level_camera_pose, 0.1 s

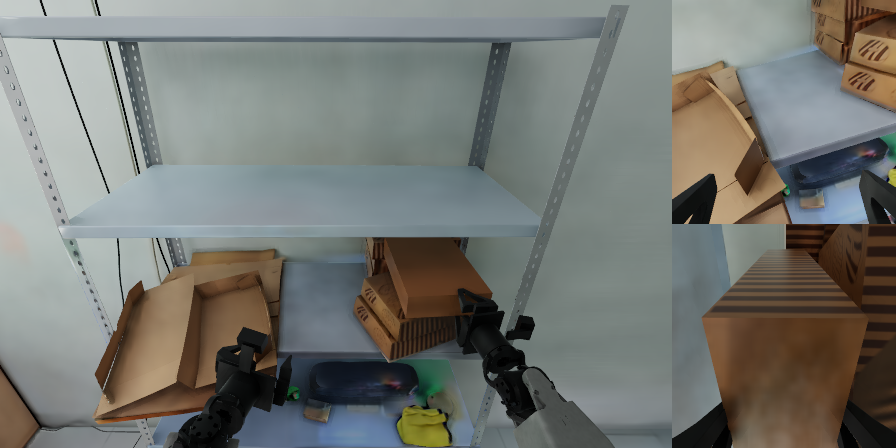R 275 492 561, -16 -1 99, 1 100 1, 58. L -132 521 448, 22 25 94, 96 14 -25, 88. Base. Head 0 28. Camera 664, 0 47 88, 100 0 0
R569623390484499599501600501058 L467630362522525594596514475088 B500500500 E500500

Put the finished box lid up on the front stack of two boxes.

R569625391484499599501600501055 L467630362522525594596514474088 E500499
